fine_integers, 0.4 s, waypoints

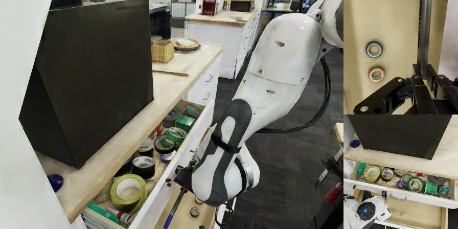R 590 55 -178, 33 -1 -94, 94 -1 33, 15. Camera 446 483 467, 35 -75 -57, -91 -42 0
59048,5513,-17788,20420,20229,3416,1451

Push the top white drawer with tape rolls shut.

63103,5667,-17694,20440,20163,3536,38
